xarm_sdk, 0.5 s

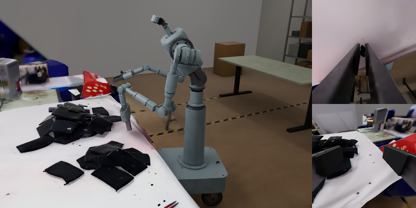R 641 -425 259, 94 1 -34, 0 -100 -1, 88. L 496 172 42, -17 -3 -99, -14 -99 5, 10. Base. Head 0 66. Camera 405 2031 912, -5 -94 -34, -100 6 0
right.set_servo_cartesian([641.4, -424.7, 258.6, -178.8, -70.1, -0.9])
right.set_gripper_position(847)
left.set_servo_cartesian([495.5, 172.1, 42.0, 176.9, 9.3, -8.7])
left.set_gripper_position(95)
base.move(0.0, 0.0, 0.0)
head.move(0.0, 66.0)

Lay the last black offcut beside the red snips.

right.set_servo_cartesian([641.4, -424.6, 258.6, -178.8, -70.1, -0.9])
right.set_gripper_position(845)
left.set_servo_cartesian([438.7, 375.6, 69.0, 178.7, 16.1, 7.5])
left.set_gripper_position(0)
head.move(0.0, 65.9)
